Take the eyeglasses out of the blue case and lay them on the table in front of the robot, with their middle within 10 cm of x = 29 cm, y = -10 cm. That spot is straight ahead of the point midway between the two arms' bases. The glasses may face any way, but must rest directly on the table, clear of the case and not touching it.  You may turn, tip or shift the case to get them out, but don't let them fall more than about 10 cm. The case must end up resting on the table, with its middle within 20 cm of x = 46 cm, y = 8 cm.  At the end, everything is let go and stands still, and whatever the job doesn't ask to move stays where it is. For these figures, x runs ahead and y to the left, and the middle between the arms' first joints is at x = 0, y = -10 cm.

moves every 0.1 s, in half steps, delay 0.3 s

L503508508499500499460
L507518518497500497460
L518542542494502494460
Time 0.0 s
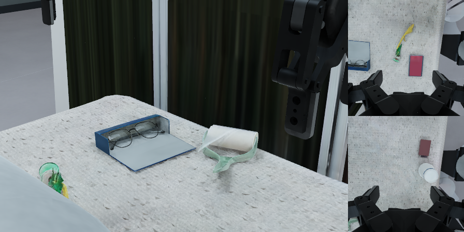C523 R531540346498600500431499428085e450455261 L445541433498600501428499431085e362454352

L525558558491504492460
L531572574489504489466
L535578581487504487475
L538580584487504487484
L540580583489504489493
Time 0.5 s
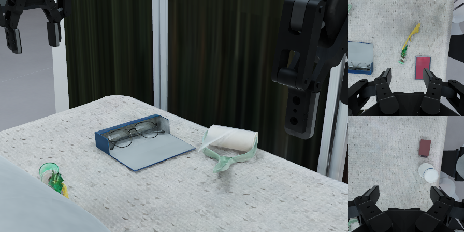C523 R531540346498600500431499428085e450455261 L449552443504600495427500432046e371450363

L540578583489504489500
L540578583486504489500
L540580586486504489500
L540578586487504487500
L535568576489504489500
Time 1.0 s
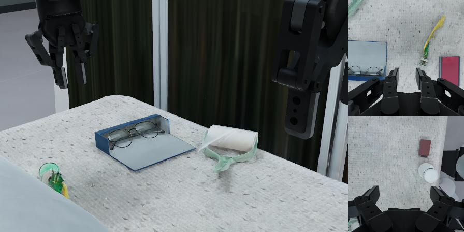C523 R531540346498600500431499428085e450455261 L458574465513598484424499435030e394450390

L529560565489504489500
L523538545493502493500
L515524528496500496500
L507506510
hold
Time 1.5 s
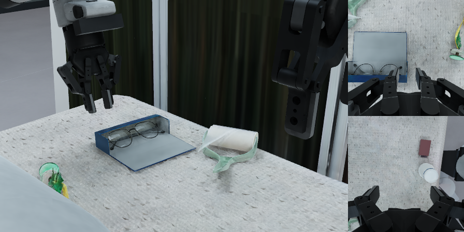C523 R531540346498600500431499428085e450455261 L466592483521594474422500437030e412459410

hold
hold
L497508497
L496514493
L493530485499500499500
L493540479
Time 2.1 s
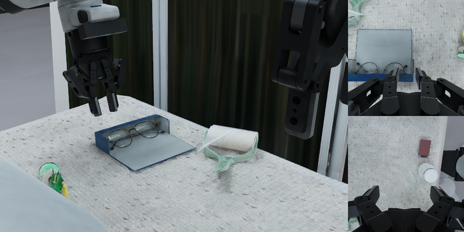C523 R531540346498600500431499428085e450455261 L466593484521594474422500437030e415462413

L497548480
L503546486
L508536491
L508530494
L506518497
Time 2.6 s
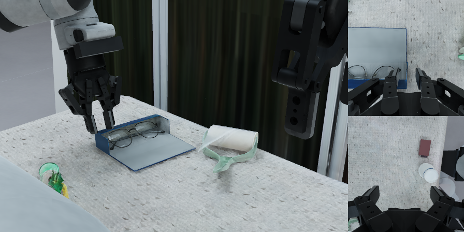C523 R531540346498600500431499428085e450455261 L465603479522594473422499437030e416464415

L504512499
L501506501500500500470
L501504501499500499470
L501502501500500500473
L500500500500500500482
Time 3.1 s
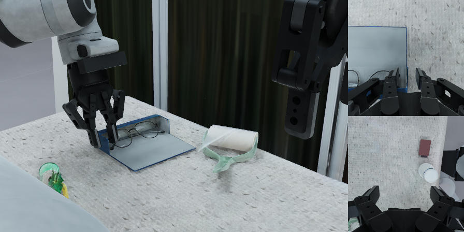C523 R531540346498600500431499428085e450455261 L466607478522594473422499437022e419466417

L500500500500500500491
hold
hold
L500494500
L500486500
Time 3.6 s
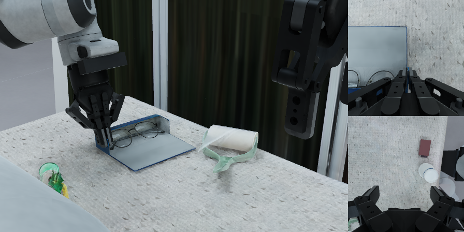C523 R531540346498600500431499428085e450455261 L467608478522594472422500437003e418466416

L500468500
L499454499
L497442497
L497440497
L497438497
L496438499
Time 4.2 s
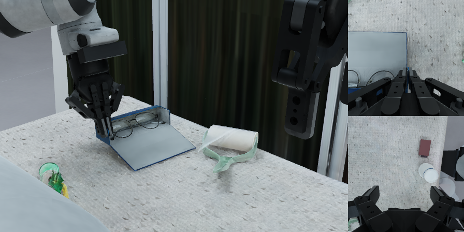C523 R531540346498600500431499428085e450455261 L467599478522593472422500437003e416463414

L497438497
L499438499
L499438499
L499438499501500501497
L497446489501504501497
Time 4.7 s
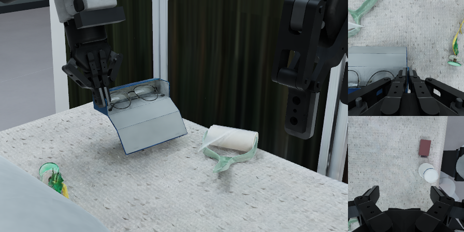C523 R531540346498600500431499428085e450455261 L467583478522594472422500437003e409457407

L498454476501506501497
L498472456500512503497
L498484442500516500497
L499494426500520500497
L496500424500522500497
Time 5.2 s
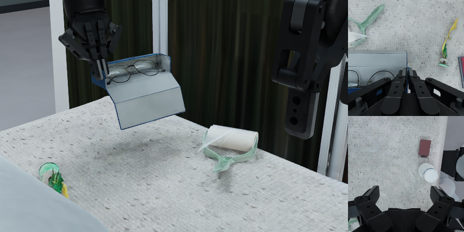C523 R531540346498600500431499428085e450455261 L467570474520594472419500441003e403453399

L497500422501522501497
L500500425501522499497
L502498424501522499497
L500498422500522500497
L502500424501522501497
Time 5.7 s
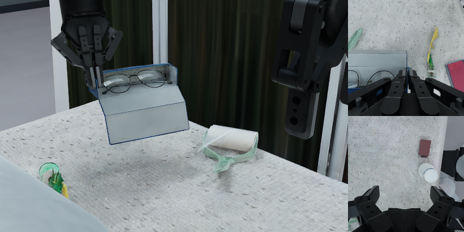C523 R531540346498600500431499428085e450455261 L467570454514594468409500459003e397449391

L502500424500522500497
L503500425501522499497
L503498425501522499497
L504498424500522500497
L504500424500522500497
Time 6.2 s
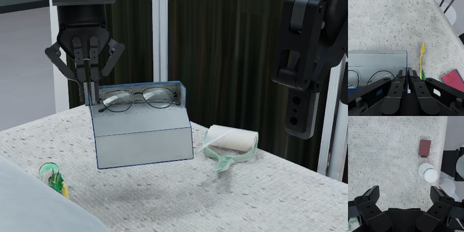C523 R531540346498600500431499428085e450455261 L468570431506594466402500481003e391447382

L506500425500522500497
L509498425501522499497
L510498423500522500497
L510498423500522500497
L510500423500522500497
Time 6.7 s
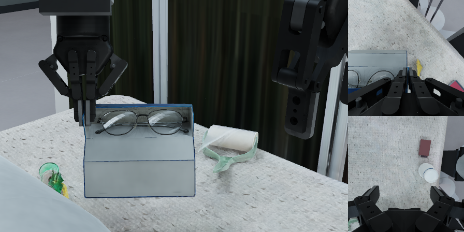C523 R531540346498600500431499428085e450455261 L469570413499594466400500500003e387447376

L510500423499522499497
L509510436499518499497
L508520449499514499497
L505538472501508499497
L504550484
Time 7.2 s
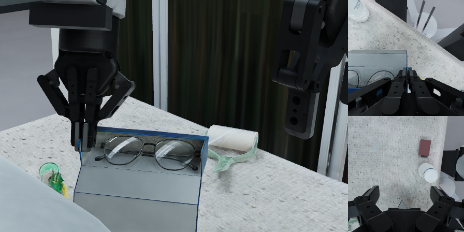C523 R531540346498600500431499428085e450455261 L472571392492594466402499522003e386447373

L503560497
L503562503
L509562517
L510560530
L515560542
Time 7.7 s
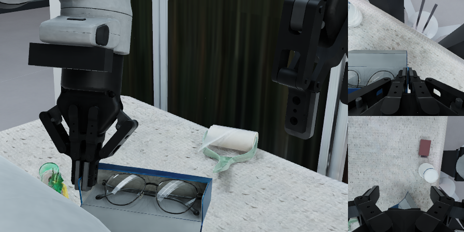C523 R531540346498600500431499428085e450455261 L472583390491594467403499524003e394448376

L515560545
L512554534
L509548522
L506530511
L506518508
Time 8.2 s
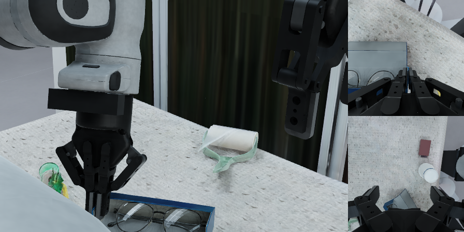C523 R531540346498600500431499428085e450455261 L474599399491594467403499524003e408451385

L504506504
hold
hold
hold
hold
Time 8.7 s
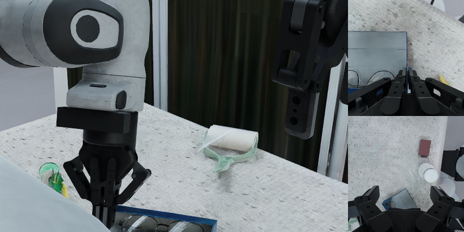C523 R531540346498600500431499428085e450455261 L475603401491594467403499524003e415453388

hold
hold
hold
hold
hold
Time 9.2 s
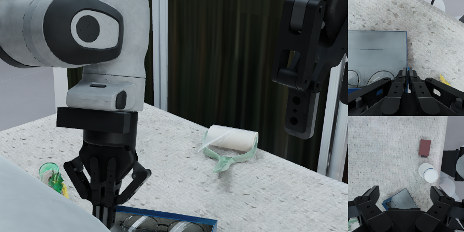C523 R531540346498600500431499428085e450455261 L475603401491594467403500524003e415453388

hold
hold
hold
hold
hold
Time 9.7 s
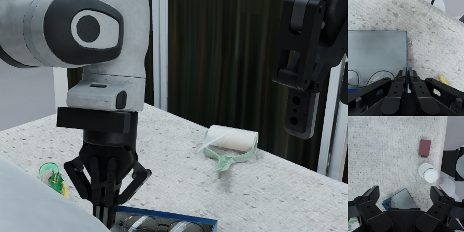C523 R531540346498600500431499428085e450455261 L475603401491594467403500524003e415453388

hold
hold
hold
hold
hold
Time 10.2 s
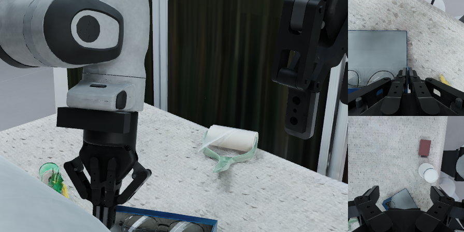C523 R531540346498600500431499428085e450455261 L475603401491594467403500524003e415453388

hold
hold
hold
hold
hold
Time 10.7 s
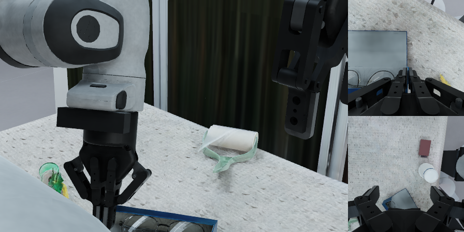C523 R531540346498600500431499428085e450455261 L475603401491594467403500524003e415453388

hold
hold
hold
hold
hold
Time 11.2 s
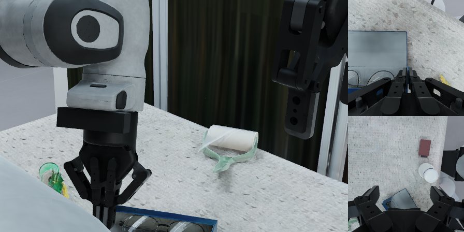C523 R531540346498600500431499428085e450455261 L475603401491594467403500524003e414453388

L499500499504502499497
L499500499510502496497
L496498493525500494497
L494496489537500491497
L494496483547500489497
L491500486551500488497
L493500490554500488497
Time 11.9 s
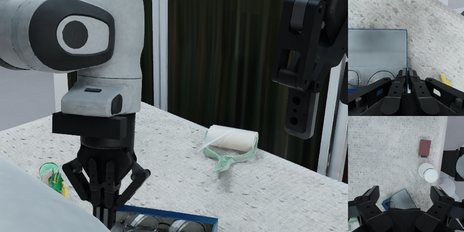C523 R531540346498600500431499428085e450455261 L476603400496598482403500525003e412452385

L496498493555500486497
L498484490549500486497
L498474484545502485497
L497458497521500490497e447486482
L502448513499500496497e435484484
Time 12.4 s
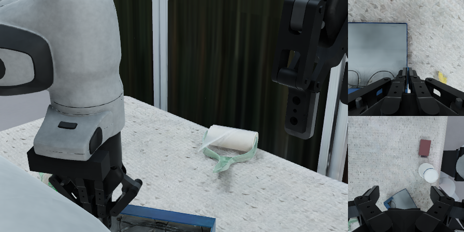C523 R531540346498600500431499428085e450455261 L475603398501599514403498525003e406450381

L502456530470500505497
L503472534456500511497
L512484539455502512497
L519482549453502511497
L521492556462502508497
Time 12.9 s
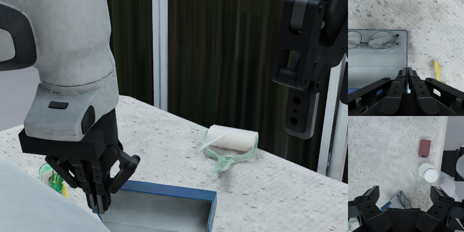C523 R531540346498600500431499428085e450455261 L475594402502599511403500524003e399448380

L519500552473502505497
L512506531489502503497
L507502515493500502497
L503498506
hold
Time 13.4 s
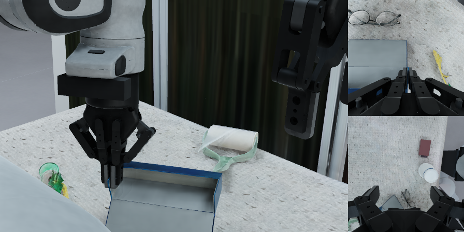C523 R531540346498600500431499428085e450455261 L479593414496599483403500525003e405450384

hold
hold
hold
L503508508497500503497
L505514518494500503497
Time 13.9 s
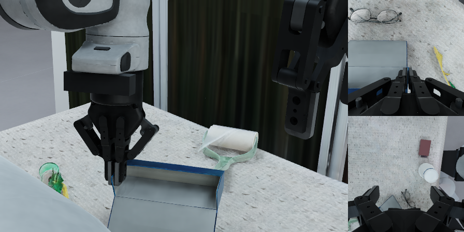C523 R531540346498600500431499428085e450455261 L479593415495598482403500525003e410451386

L511532541487502504497
L512544554482500505497
L515550556479500505497
L515548548483500503497
L512534525490500502497
L507526513
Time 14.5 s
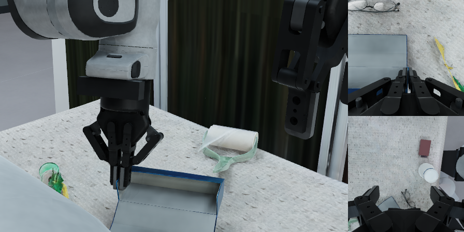C523 R531540346498600500431499428085e450455261 L481603426491595469403499525003e420456390

L504514501
L503510503
L500504503
hold
hold
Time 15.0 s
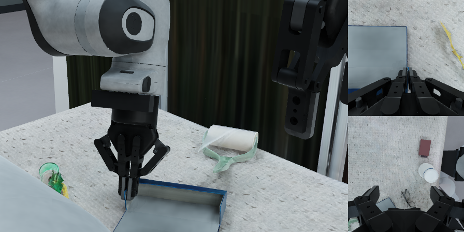C523 R531540346498600500431499428085e450455261 L482608428491594467403499525003e428461394

hold
hold
L500498503500500500527
L500494503500500500527
L500490503500500500524
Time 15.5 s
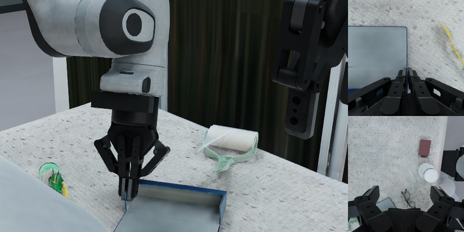C523 R531540346498600500431499428085e450455261 L482608428491594466403499525005e428461394

L500484500500500500516
L501460504500500500508
L500438508
L500420511
L499418510
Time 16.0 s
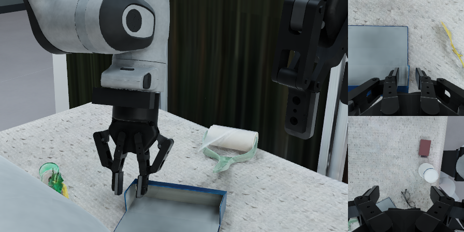C523 R531540346498600500431499428085e450455261 L483603429492594467403500525030e424459394

L499436507
L497452506
L497480503
L497494500
hold
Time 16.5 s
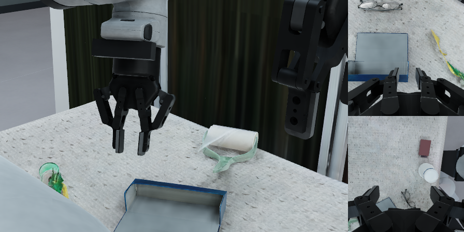C523 R531540346498600500431499428085e450455261 L483586432492594467403500525030e417455392

hold
hold
hold
hold
hold
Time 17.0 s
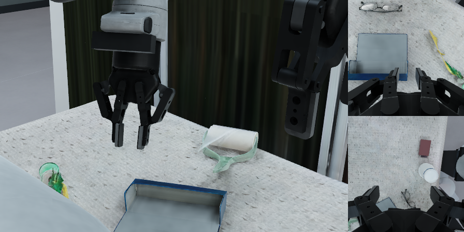C523 R531540346498600500431499428085e450455261 L483586432491594467403500525030e416454392

hold
hold
hold
hold
hold
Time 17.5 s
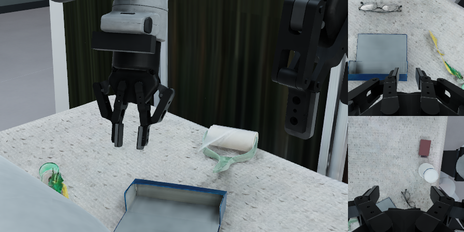C523 R531540346498600500431499428085e450455261 L483586432491594467403500525030e416454391

hold
hold
hold
hold
hold
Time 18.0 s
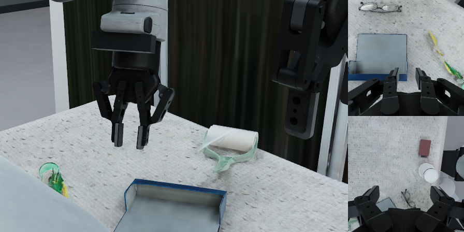C523 R531540346498600500431499428085e450455261 L483586432491594467403500525030e416454391

done
